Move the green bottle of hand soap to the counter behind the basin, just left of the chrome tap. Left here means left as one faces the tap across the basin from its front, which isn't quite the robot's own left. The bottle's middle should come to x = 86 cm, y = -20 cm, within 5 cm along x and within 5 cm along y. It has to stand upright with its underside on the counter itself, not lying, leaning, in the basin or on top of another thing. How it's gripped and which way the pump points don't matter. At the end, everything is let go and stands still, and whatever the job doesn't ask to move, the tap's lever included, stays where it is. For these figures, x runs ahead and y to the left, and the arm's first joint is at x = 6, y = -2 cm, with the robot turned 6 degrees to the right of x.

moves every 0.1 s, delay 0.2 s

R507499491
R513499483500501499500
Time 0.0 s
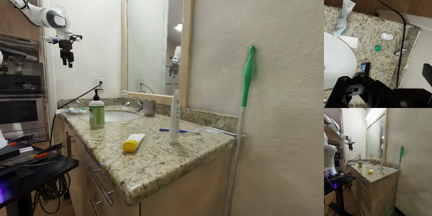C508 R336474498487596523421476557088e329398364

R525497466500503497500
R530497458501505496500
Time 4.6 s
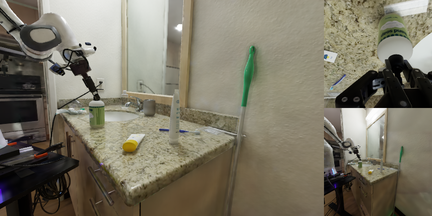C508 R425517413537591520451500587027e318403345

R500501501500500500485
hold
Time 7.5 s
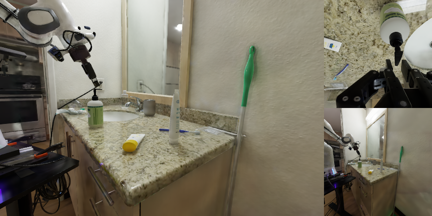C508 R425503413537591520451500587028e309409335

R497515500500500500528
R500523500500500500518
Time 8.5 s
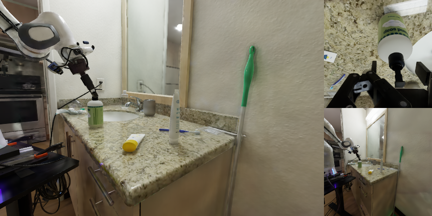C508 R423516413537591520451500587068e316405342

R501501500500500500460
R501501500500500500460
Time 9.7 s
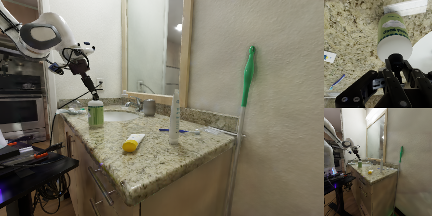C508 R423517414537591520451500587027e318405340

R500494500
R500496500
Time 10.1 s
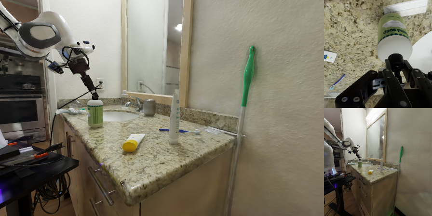C508 R423516413537591520452500587027e317405339

R500497500
hold
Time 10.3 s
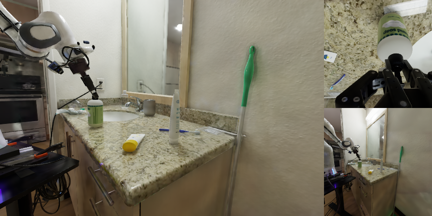C508 R423516413537591520452500587027e317405339

hold
hold
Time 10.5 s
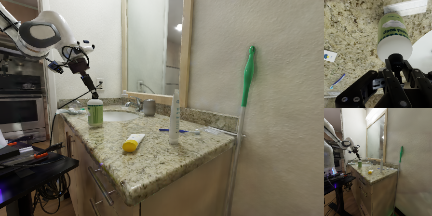C508 R423515413537591520451500587027e317405339

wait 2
R500494501
R500488503
R499479507
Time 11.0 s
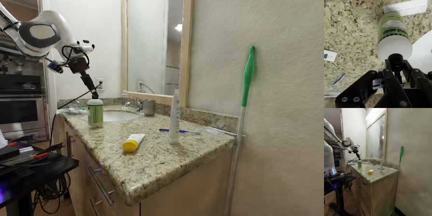C508 R423515413537591520451500587027e316406338

R497476511
R495474522500499500490
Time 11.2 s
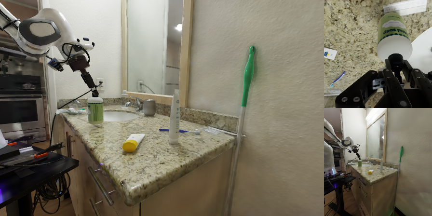C508 R423512414537590521451500587027e315407337

R494475530500498500490
R492483543500497500490
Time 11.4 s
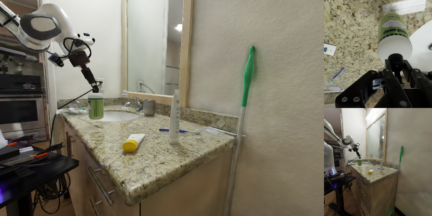C508 R422506417537590521451500587027e314408334

R491490550499497501490
R490498556499497501490
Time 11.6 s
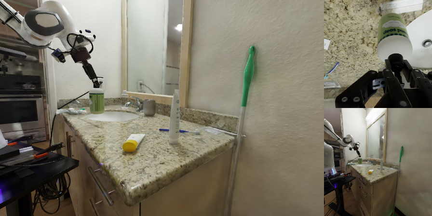C508 R420501424537590522449500586027e315408334

R492498557500496500490
R492499554501496500490
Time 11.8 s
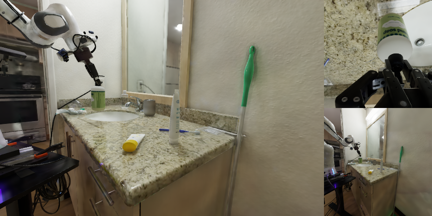C508 R418500435536591522447500585027e320405338

R491500554500496500490
R491499556500495500490
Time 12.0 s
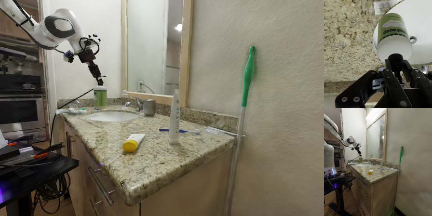C508 R416499447535591524444500583027e325402344

R492499557500495500490
R493500556500495500490
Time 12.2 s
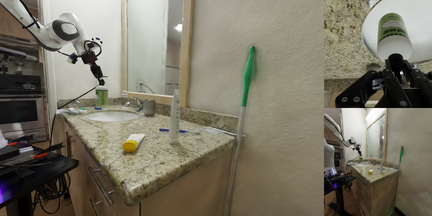C508 R413499458534591525441500581027e329400351

R494500555500496500490
R497501557500496500490
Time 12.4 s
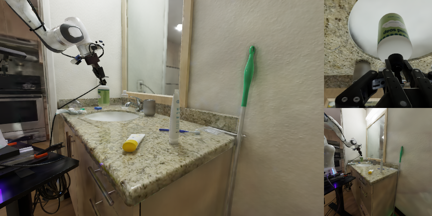C508 R411499469533591526437500578027e333398359

R501501557500495500490
R506503557500495500490
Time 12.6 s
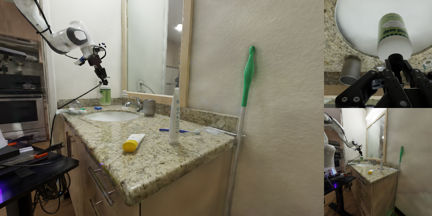C508 R409499481532591527435500576027e337398367

R508503556500496500490
R514505555500496500490
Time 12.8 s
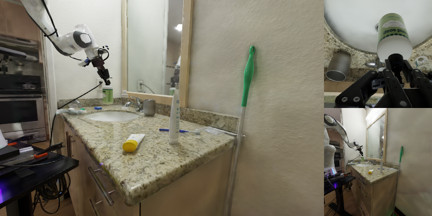C508 R409499492531591529432500573027e340398376

R518505555500496500490
R524507551500497500490
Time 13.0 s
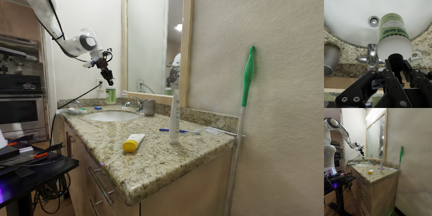C508 R410500504530590530430500571027e344400385

R526507547499498500490
R526507539
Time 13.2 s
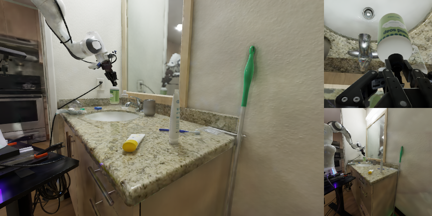C508 R414501515529590531428500569027e347403395

R526506534
R523506526
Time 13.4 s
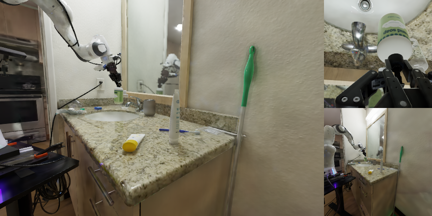C508 R419502524529591531427500568027e351407403

R521506521
R516505515
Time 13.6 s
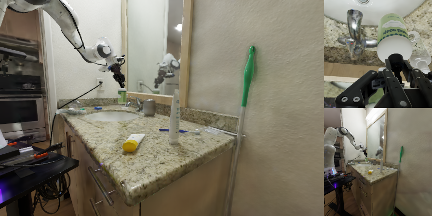C508 R423503530529591531427500568027e354411409

R512504511
R507503505
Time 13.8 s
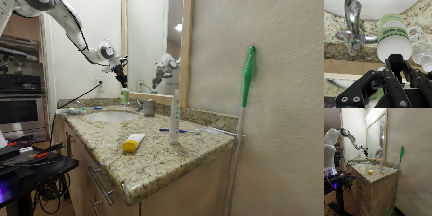C508 R427504534529591531427500568027e356414413

R504502502
R502502500
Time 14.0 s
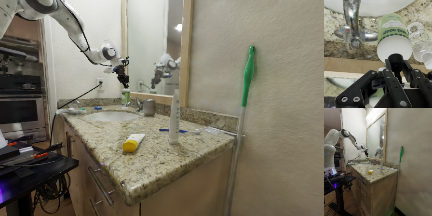C508 R429504536529591531427500568027e357416415

R502502500
R502502500
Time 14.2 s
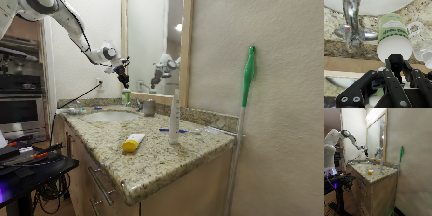C508 R429504536529591531427500568027e357416415

R503502499
R502502500
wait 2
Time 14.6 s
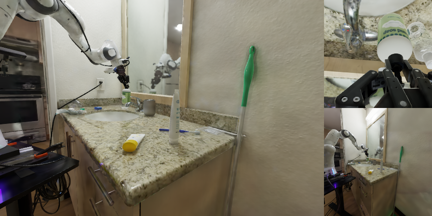C508 R429505536529591531427500568027e357416415

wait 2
R503501505
R504501510
R507503517
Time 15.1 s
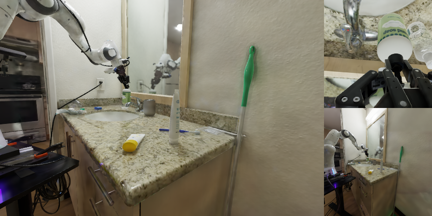C508 R429505536529591531427500568027e357417415

R508504520
R509507521
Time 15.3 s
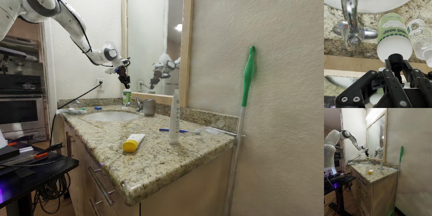C508 R431505539529591531427500568027e358419417

R508511520
R505515514
